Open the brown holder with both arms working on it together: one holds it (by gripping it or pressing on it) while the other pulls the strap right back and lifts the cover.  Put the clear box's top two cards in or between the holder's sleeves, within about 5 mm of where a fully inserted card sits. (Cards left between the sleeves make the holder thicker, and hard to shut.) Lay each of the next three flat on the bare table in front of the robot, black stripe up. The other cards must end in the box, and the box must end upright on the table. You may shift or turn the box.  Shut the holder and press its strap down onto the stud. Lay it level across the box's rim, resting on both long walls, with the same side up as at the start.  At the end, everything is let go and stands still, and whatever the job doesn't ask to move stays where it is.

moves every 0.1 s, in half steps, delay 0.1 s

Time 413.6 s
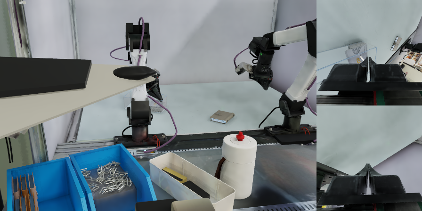C520 R625606593498592540521462590000 L507624603564576511576439478000

L507522493
L507518493
L507514493
L507512493
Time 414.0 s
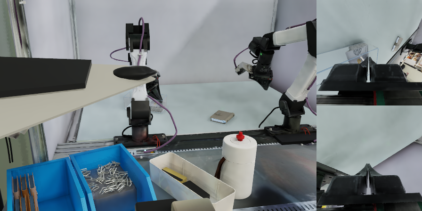C520 R625606593498592540521462590000 L507625603564576512576439477000

L507510493
L507510493
L507508493
L505506495
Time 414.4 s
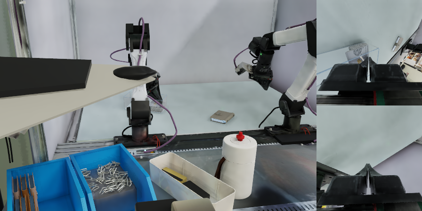C520 R625606593498592540521462590000 L507626603564576512576439478000

L504504497
hold
hold
hold
